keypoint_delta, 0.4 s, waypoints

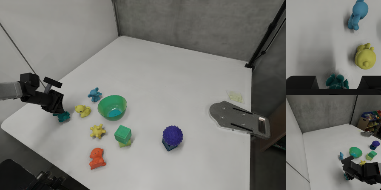R -452 597 470, 27 84 48, 88 -1 -48, 22. Camera 668, -2 72 69, 100 3 0

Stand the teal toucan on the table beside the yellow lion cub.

R494504496512501493495500502
